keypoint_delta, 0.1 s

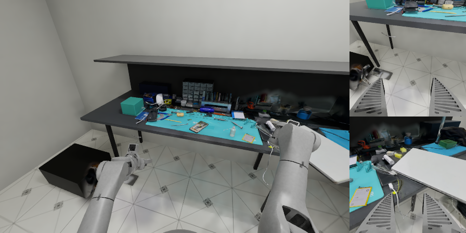R 570 509 571, 58 62 54, 68 0 -73, 74. L -211 656 616, 0 67 74, 100 0 -1, 119. Base. Camera 601, 0 49 87, 100 1 0

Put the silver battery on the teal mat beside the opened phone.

R500500500503500496497500503 L500500500496500500505500500 B509504508
